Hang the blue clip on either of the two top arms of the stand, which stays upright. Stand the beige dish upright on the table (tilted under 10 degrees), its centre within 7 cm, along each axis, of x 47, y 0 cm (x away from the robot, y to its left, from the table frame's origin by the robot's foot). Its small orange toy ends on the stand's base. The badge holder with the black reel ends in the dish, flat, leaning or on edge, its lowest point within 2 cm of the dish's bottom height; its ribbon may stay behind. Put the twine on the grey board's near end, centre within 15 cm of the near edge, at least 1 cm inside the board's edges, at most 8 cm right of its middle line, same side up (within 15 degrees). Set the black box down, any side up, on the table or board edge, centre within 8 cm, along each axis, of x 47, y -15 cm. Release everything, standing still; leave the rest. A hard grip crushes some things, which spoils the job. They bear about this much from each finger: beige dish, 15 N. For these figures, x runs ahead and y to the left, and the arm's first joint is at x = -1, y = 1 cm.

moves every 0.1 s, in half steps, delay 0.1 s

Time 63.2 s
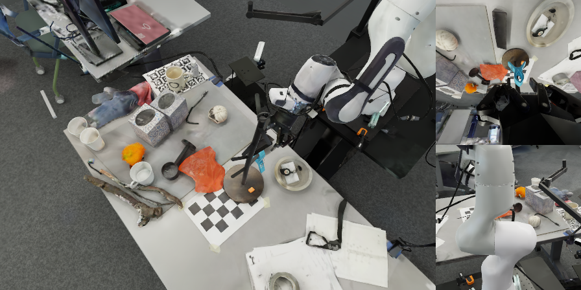C562 R546720375462587468565500424055e650598435

R504494501
hold
R502504501
R502504501
R502504501
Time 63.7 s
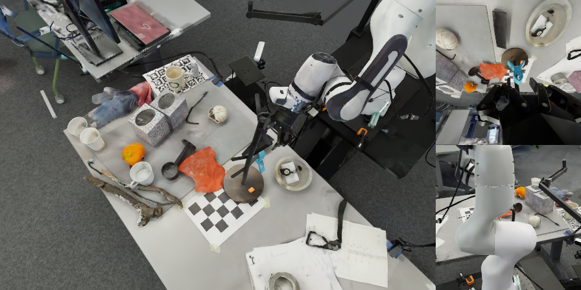C562 R546719374463587467566499425055e651597435

R501504503
R501504503
R501504503
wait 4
R493508491
R486518482499502502500
R478528474
R470538467499504502500
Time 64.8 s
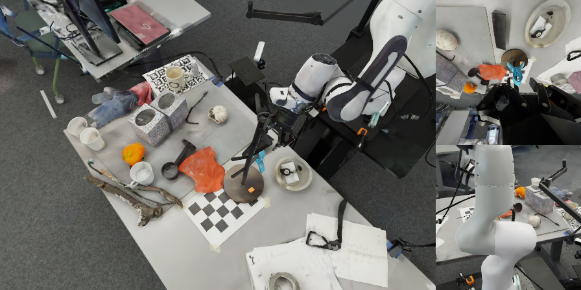C562 R547720374464587467566499424055e650598435

R462542466
R455544466
R456540470
R457536473
R465524480
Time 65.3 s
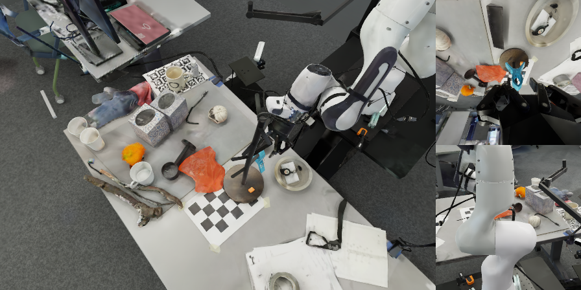C562 R544727370464587468565499424055e644601432

R472514483
R477506487
R480502490
R482502491
R484502492
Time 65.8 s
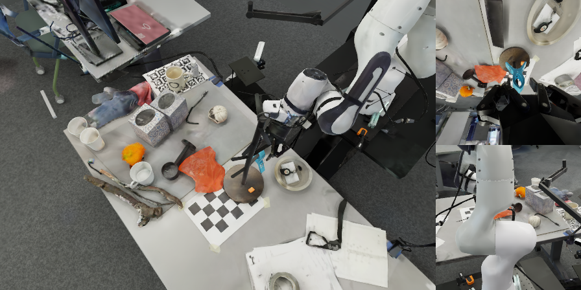C562 R542729369464587468565499424055e640602430

R486504492
R490504494
R495502496
R498500499
hold
